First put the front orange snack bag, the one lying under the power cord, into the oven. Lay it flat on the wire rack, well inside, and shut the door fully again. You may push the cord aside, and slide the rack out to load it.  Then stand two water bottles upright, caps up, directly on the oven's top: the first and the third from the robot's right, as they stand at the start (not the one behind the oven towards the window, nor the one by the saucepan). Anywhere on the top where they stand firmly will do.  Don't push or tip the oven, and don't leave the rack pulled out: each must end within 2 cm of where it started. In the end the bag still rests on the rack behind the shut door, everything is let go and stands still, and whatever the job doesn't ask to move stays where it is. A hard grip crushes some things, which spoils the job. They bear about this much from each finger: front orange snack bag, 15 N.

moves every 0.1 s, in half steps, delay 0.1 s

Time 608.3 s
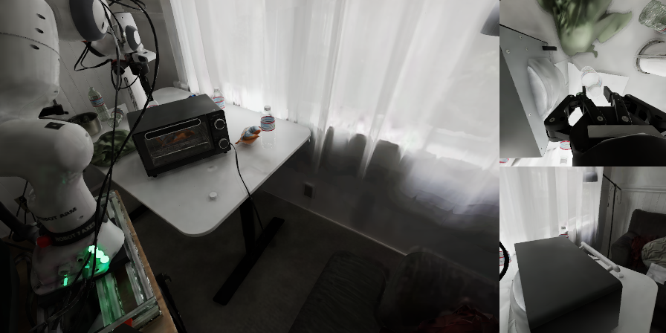C539 R371611530500600500453500588041e385510415

R499502502499500502464
R499502502499500502473
R499502502499500502473
R499502502499500502473
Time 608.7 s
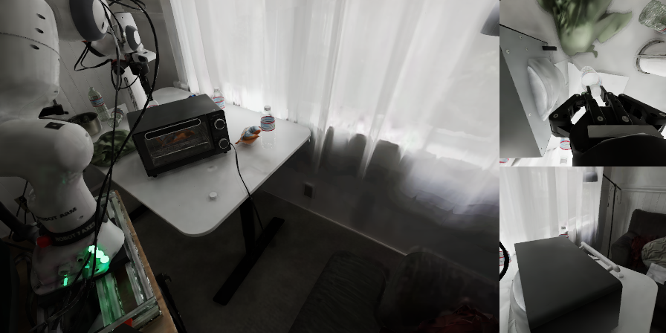C539 R371611530500600500453500588027e385510415

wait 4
R499478502
R499454502
R499410502
R498368506
R495336506
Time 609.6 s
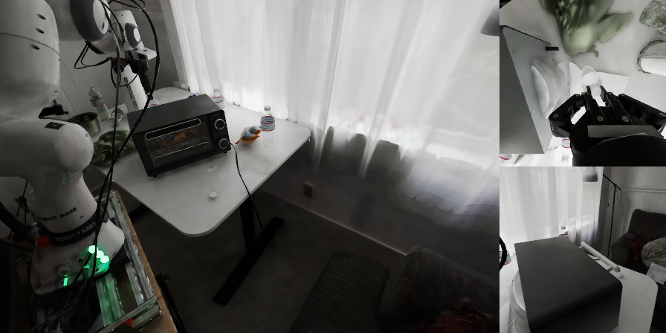C539 R372608529501600498454502589027e385509415

R492318501
R491358498
R491364496
R492366494
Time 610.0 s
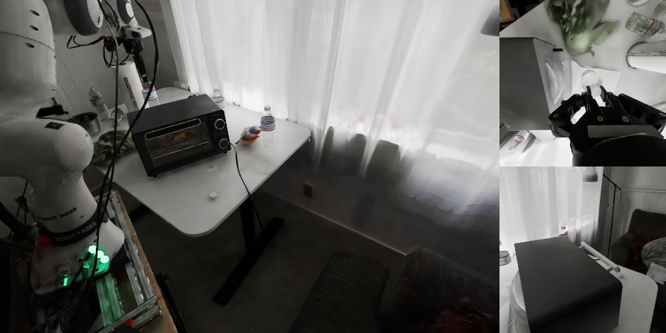C539 R372587530501600499455501589027e385506412

R499354484
R505340476
R516346452504496501490
R528356431504496501490
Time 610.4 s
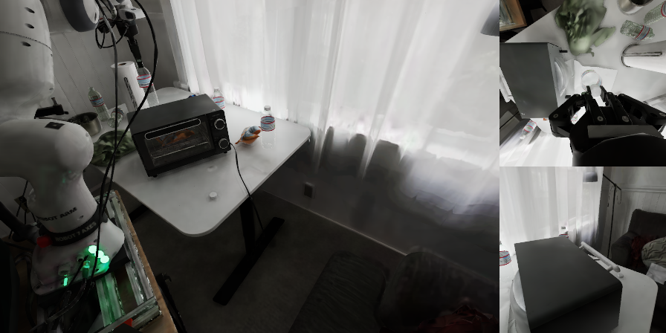C539 R373570528501600498455502589027e385503409

R537388415
R547418402
R546444400
R549464394
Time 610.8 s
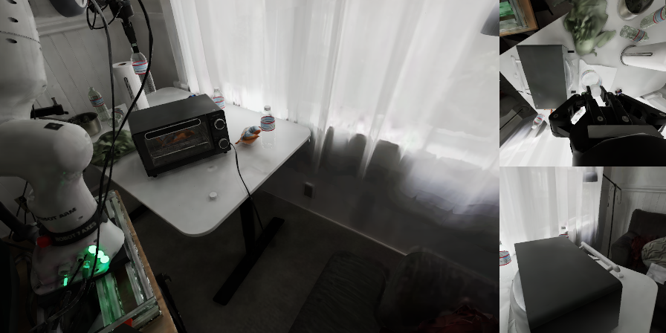C539 R378555520501600499455501589027e386495401

R547476392
R543482397506496502490
R545484396507496500490
R546484394509496502490
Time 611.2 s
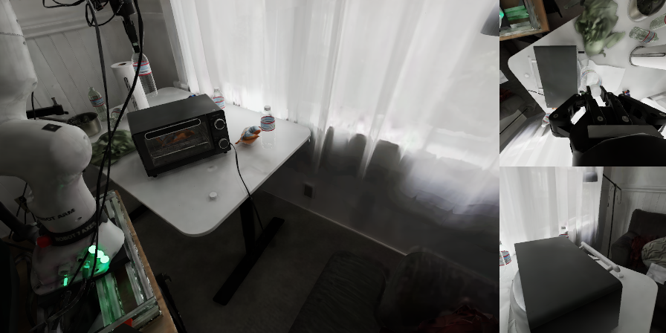C539 R384553507500600496455504589027e388487389

R543484397509496502490
R544484400509498502490
R539484409510498500490
R533486420510496500490
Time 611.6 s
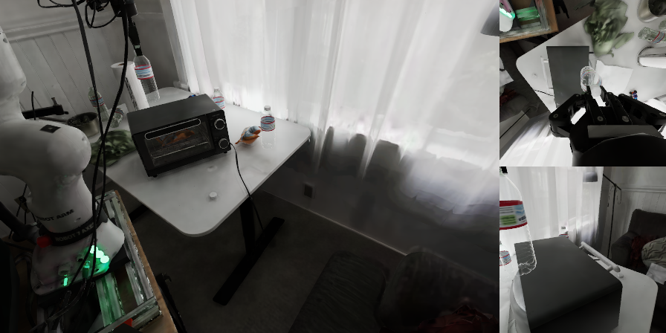C539 R390553496500600495454504589027e388481378

R527486432512496501490
R520488447512496501490
R514496463512496501490
R511502473510496500490
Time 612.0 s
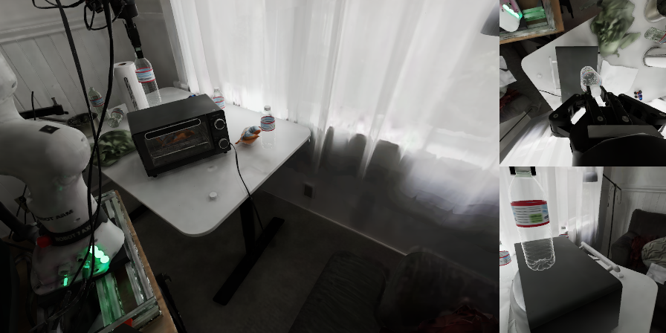C539 R395553486500600496454504589027e388478369

R506506482510498500490
R505506486509498502490
R507504488509498502490
R508500489510498500490
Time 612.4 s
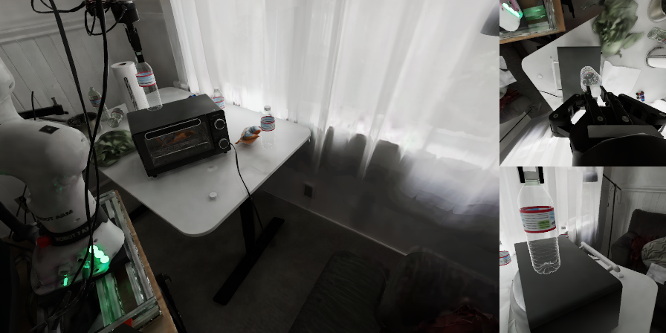C539 R395556483500600496454504589027e387477366

R508498489510496500490
R507492490510496500490
R506488492510496500490
R506484495510496500490
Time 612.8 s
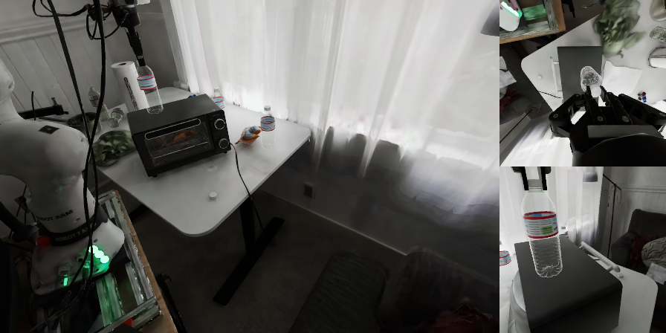C539 R396559482500600495454504589027e387477366

R505482496510496500490
R505480496510498500490
R505480496510498500490
R505482494509498502490
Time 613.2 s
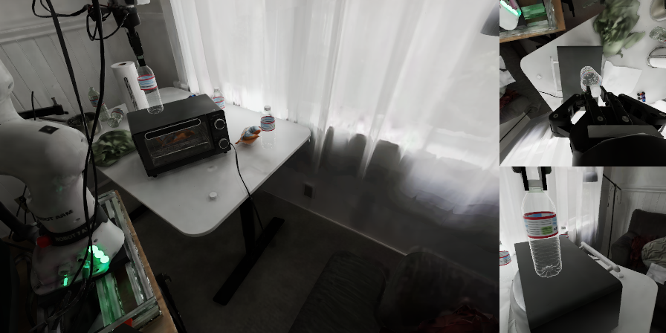C539 R396558482500600497454503589027e387477365

R502488494506498502490
R501496496
hold
R498504503
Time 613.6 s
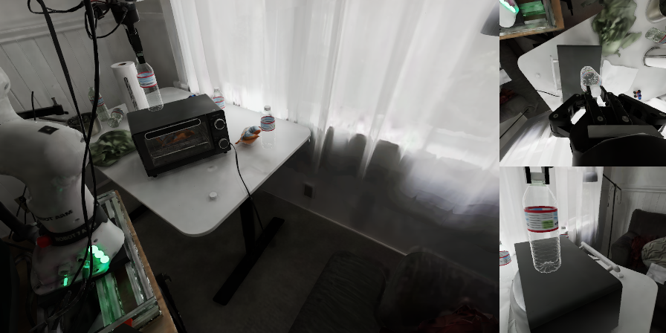C539 R397556481500600500453500588027e387476361

R498504506
R498502506
R498500506
R498500506
R498506506
R498512506
R499516504
R499518504
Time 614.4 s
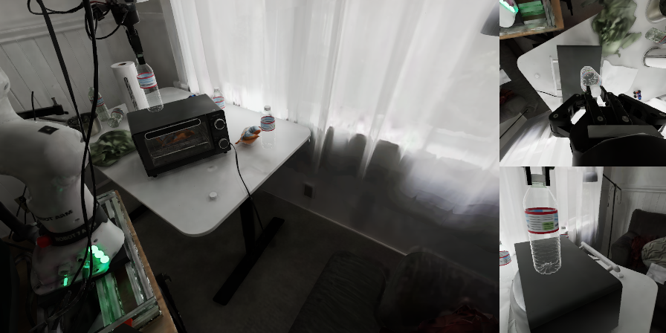C539 R397557481500600500453499588027e387476361

R500516503
R499512502
R499508502498500499523
R499504502500500500523
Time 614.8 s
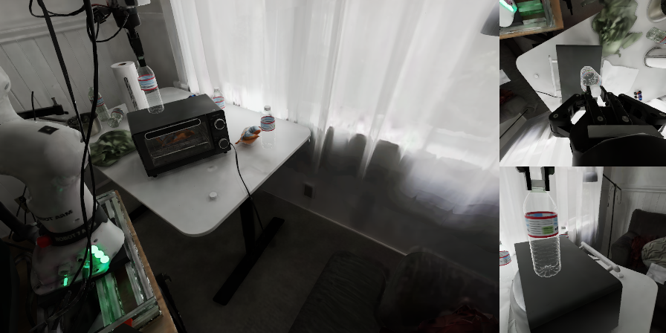C539 R397559481499600500453500588027e387477362

R499504502500500500523
R498504499498500499515
R498508496498500499506
R498510496
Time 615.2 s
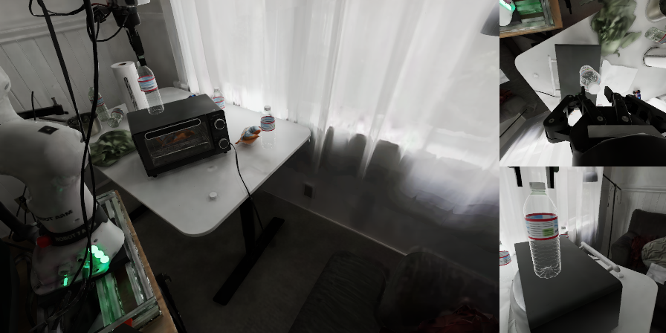C539 R397558482500600501453499588050e387477362

R501510496
R501510496
R502508497
R502506497
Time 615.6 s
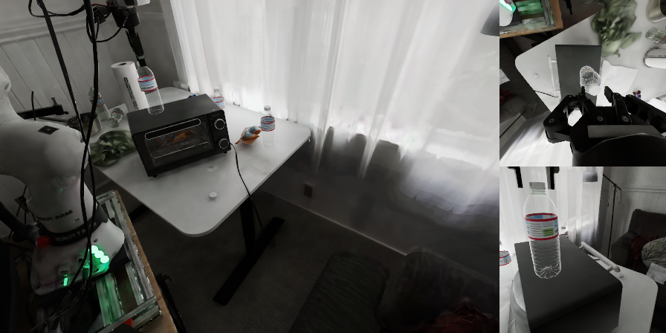C539 R396559482500600501453499588050e387477362

R503504500
hold
R502480501
R503458502
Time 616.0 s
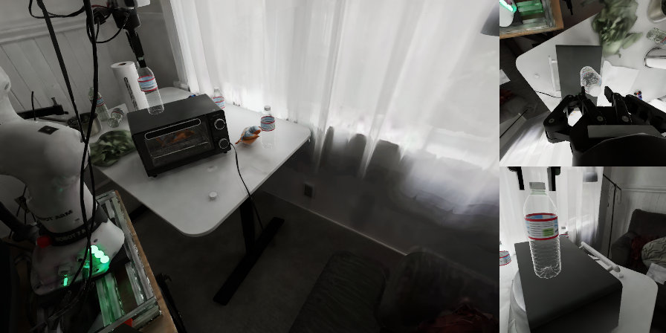C539 R396559481499600500453500588050e387477362

R516426502
R528398499
R556414495
R579440495
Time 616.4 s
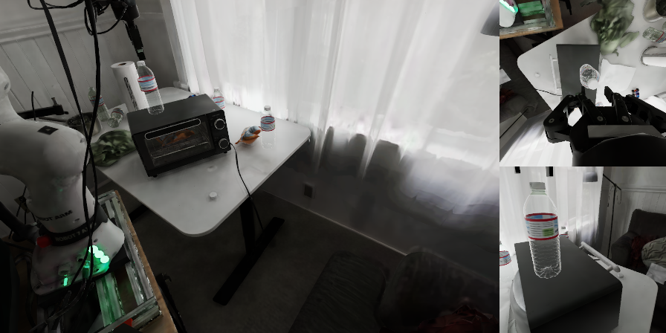C539 R397553482500600501454499589050e387477361

R595472497
R602490498
R603496500494498501500
R602498502494496501500
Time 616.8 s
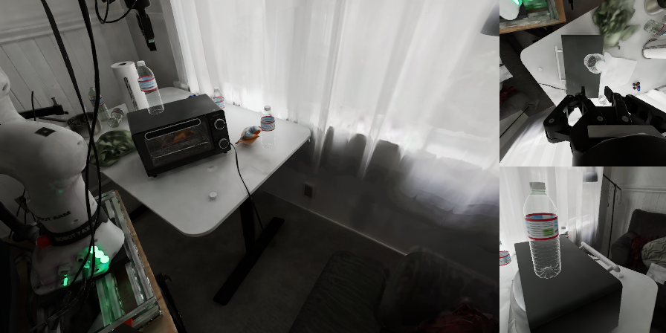C539 R411546482500600503455498589050e388477361

R602496505496496499500
R601496506496496499500
R601494506496496499500
R601494506496496499500
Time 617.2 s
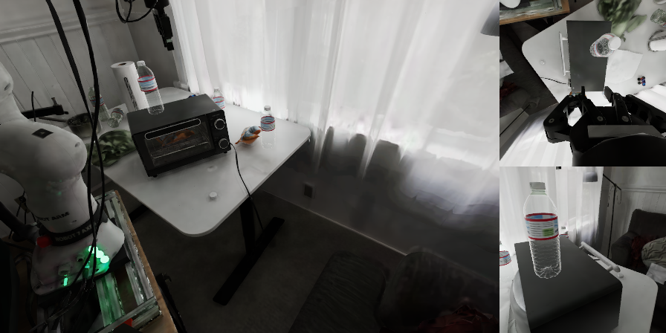C539 R424547481500600502455498589050e391477364

R601496506494496501500
R601496506494496501500
R601498509494498501500
R601500509
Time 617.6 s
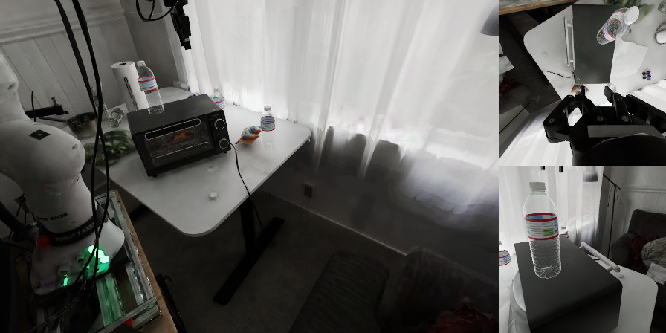C539 R441547481500600502454498589050e395479369

R598502510
R598510510
R596514510
R596518510
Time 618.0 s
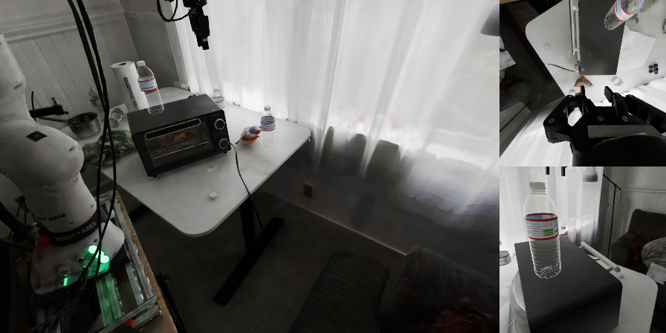C539 R456548482501600502455499589050e399481374

R591526512
R589532512
R585538514
R582544518
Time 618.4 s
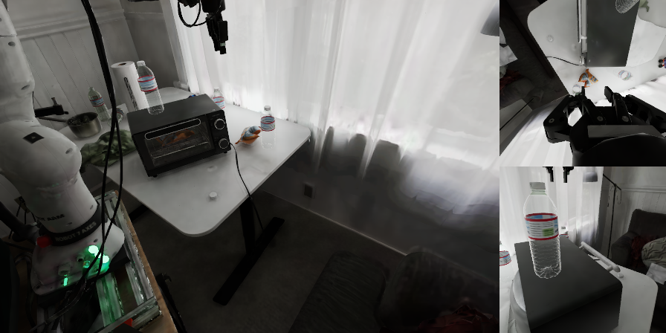C539 R470553481501600500455500589050e405484379

R581550519
R580552521
R575558520
R573562520
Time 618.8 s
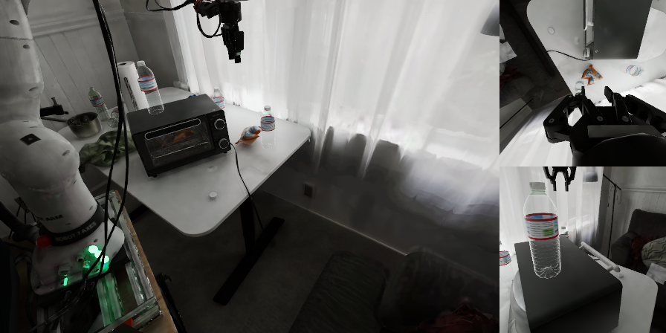C539 R482562481500600499455501589050e410488384

R570564521
R570566521
R568568519
R568568519
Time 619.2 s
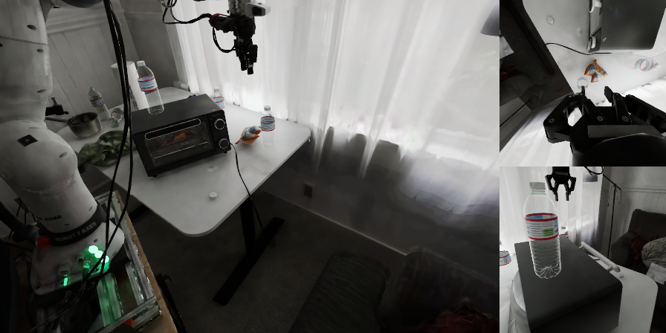C539 R492572481500600499455501589050e416493389

R568570519
R567570521
R564564521
R550546520
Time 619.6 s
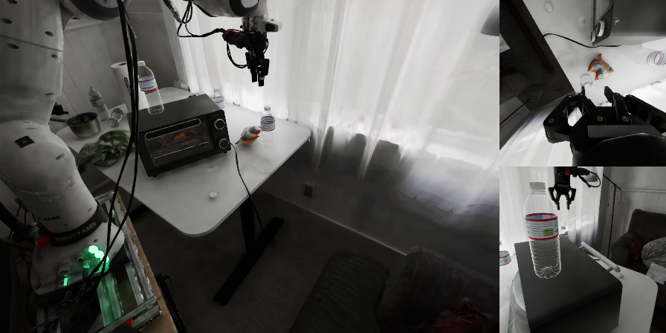C539 R501584481499600499455500589050e421499393

R537540521
R524536521
R518532519
R514530518
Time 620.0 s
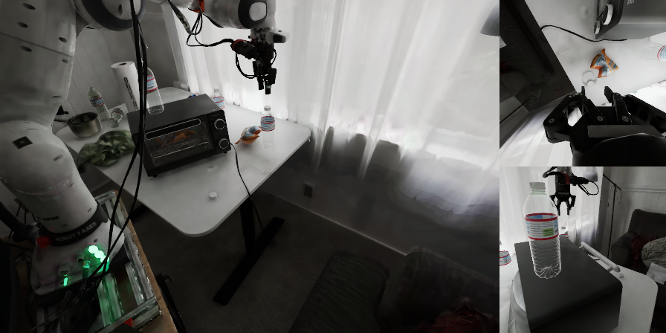C539 R506591481499600499455500589050e425504395

R513524515
R512520514
R512516514
R509516514
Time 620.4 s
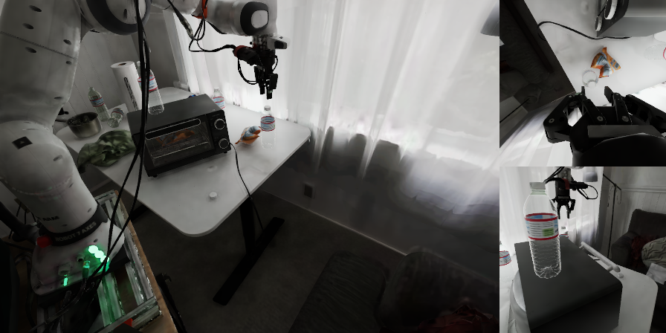C539 R508596482499600499455500589050e426506397

R509516514
R509514514
R507508513
R507504513
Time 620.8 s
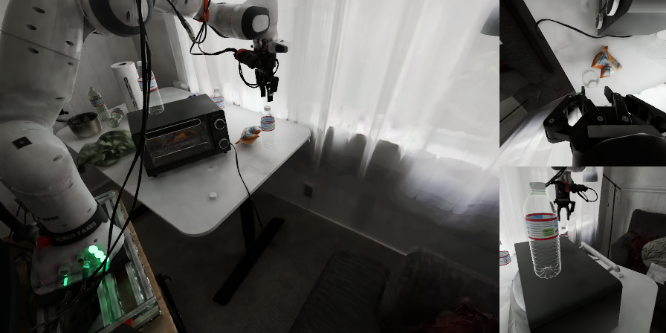C539 R508599482499600499455500589050e427507397

R506498512
R505496514
R505496514
R505496514
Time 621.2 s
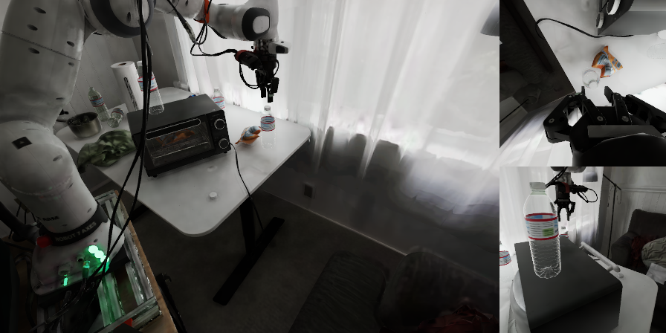C539 R508599482499600499455500589050e427507397

R504498511
R504500508
R501502506
hold
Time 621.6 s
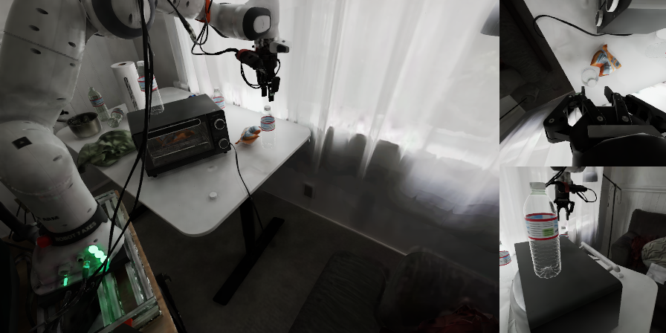C539 R509599483499600501454499589050e427508398

R497500500
R497498498
R498498496
R496498495
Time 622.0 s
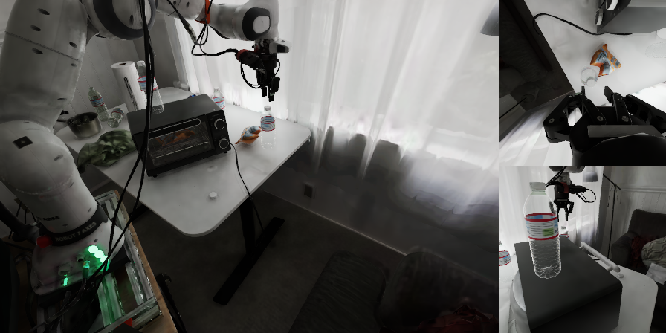C539 R509599484500600500453500588050e427509399

R496498495
R495498496
R495498496
R497498498
R497498498
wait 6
R498508499
R498520499
R498534499
R498546499
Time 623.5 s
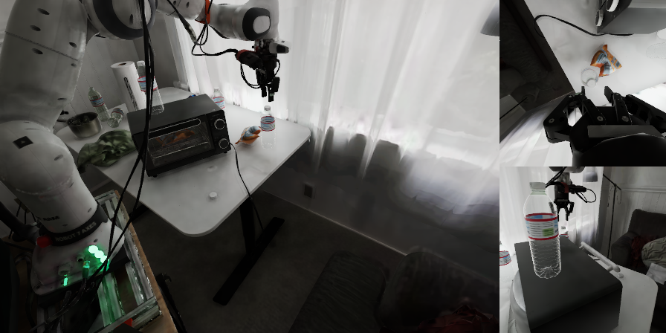C539 R509599484499600500453500588050e427508399

R500550503
R504542508
R506540509
R506534509
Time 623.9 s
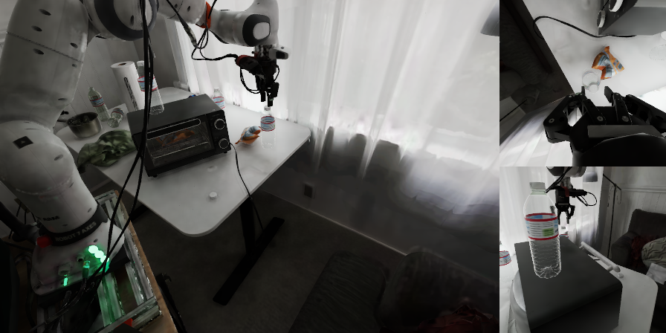C539 R508604482498600499454500589050e427509399

R504534511
R504534511
R506536512
R506536512
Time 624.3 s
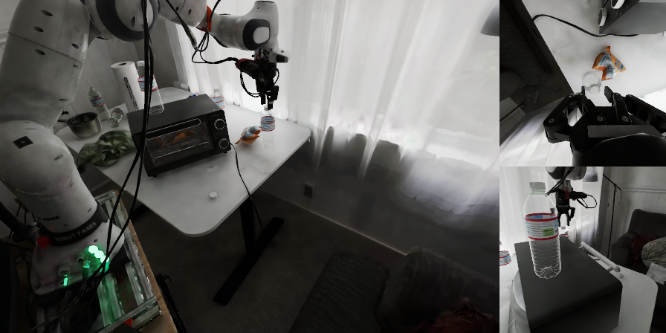C539 R508607482498600499454500589050e428510399

R506530512
R506524512
R504518511
R504516511
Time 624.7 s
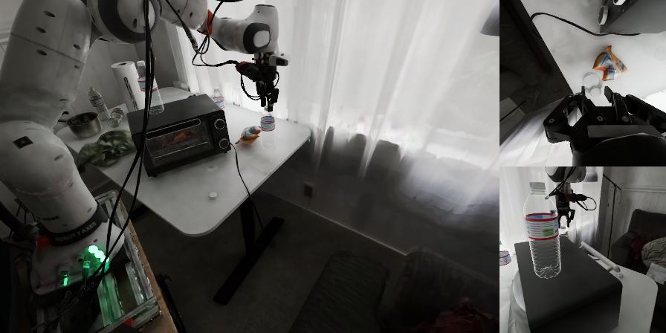C539 R508609482498600499454500589050e428511400

R503514510
R502510507
R502506504
hold
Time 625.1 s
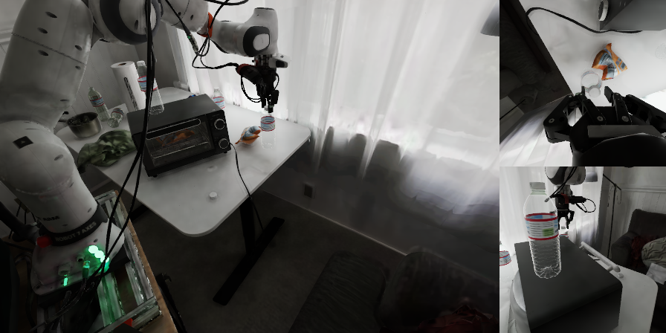C539 R509611483499600500454500589050e428511400

hold
hold
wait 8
R501498498500500500460
R500498500500500500460
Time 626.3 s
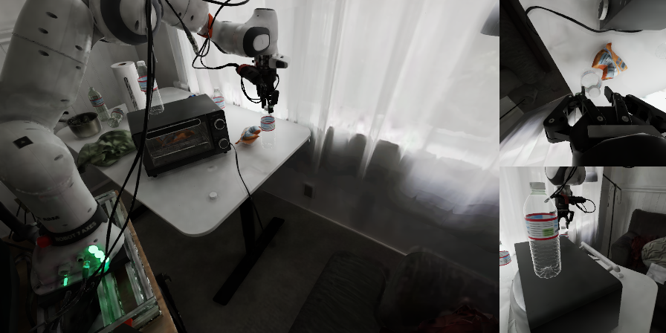C539 R509611484500600500454500589048e428511400

R500498500500500500460
R498498499500498500464
R498498499500498500473
R498498499500498500473
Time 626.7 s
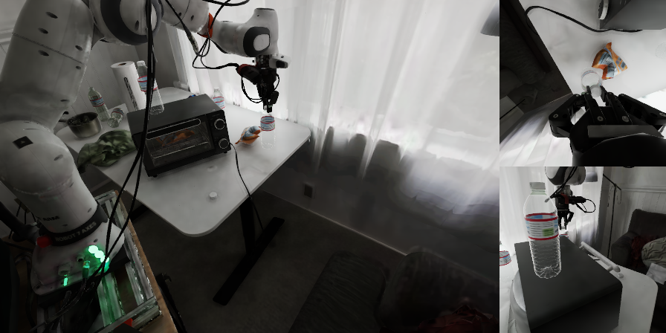C539 R509611484500600500454500589027e428511400

R498498499500498500473
hold
hold
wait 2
R498474499
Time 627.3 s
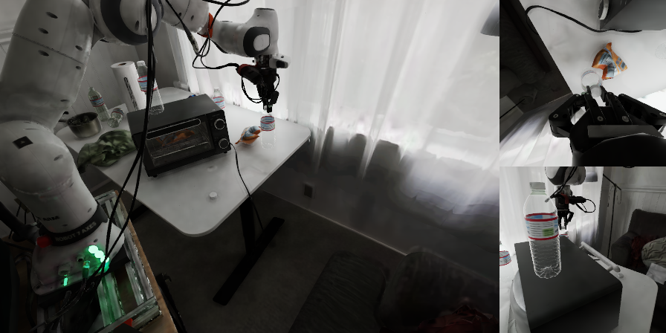C539 R509611484500600500453500588027e428511400

R498450499
R498406499
R500364497
R501334496
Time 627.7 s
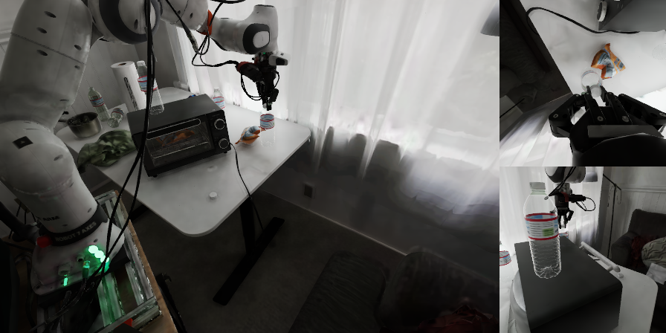C539 R508607484499600501453499588027e428510399

R502322494
R500324493
R499332492
R483342492
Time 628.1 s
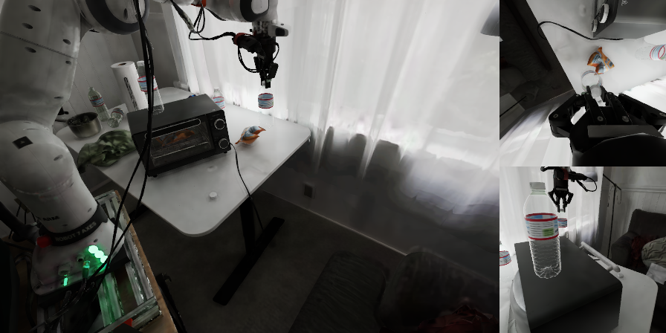C539 R507583484498600502452498588027e426505396

R470350497495504496490
R440368499495504496490
R416380501495506496490
R402410503496506495490
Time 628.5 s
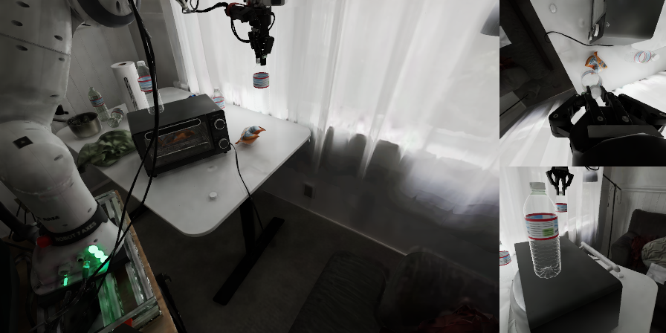C539 R502563484498600502451498587027e423501394

R397434500496506495490
R400454492495506496490
R401472488497508498490
R402480483497508498490
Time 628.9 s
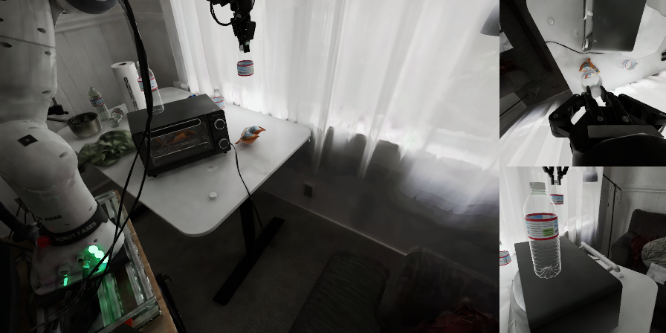C539 R488553487498600501450498587027e416495391

R407486484498508496490
R407488487499508494490
R404488490499508494490
R407488490499506494490
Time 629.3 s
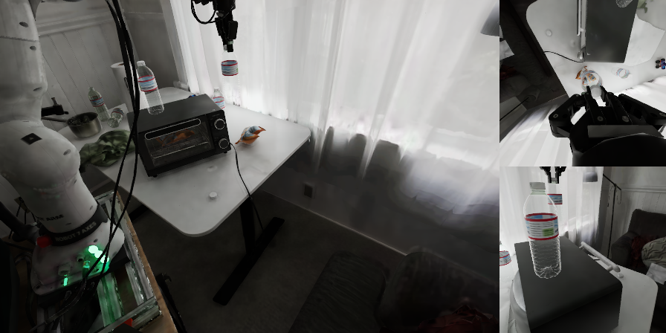C539 R473553487497600500451499587027e409489387

R407488490502506494490
R407488490502508494490
R412490490502508494490
R414490490502508494490
